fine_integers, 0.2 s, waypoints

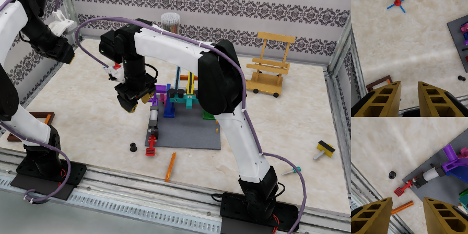R 185 79 156, 10 6 -99, 87 -49 6, 41. L 242 324 241, 42 -11 -90, -23 -97 1, 21. Camera -433 -181 755, 69 17 -70, 23 -97 -1
18483,7929,15619,-27059,-15801,-1931,4133,24193,32357,24118,29825,-3400,6863,2149

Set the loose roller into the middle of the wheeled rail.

15706,9031,12114,-25876,-17616,-490,4150,23477,33275,24731,30154,-2790,6702,2092
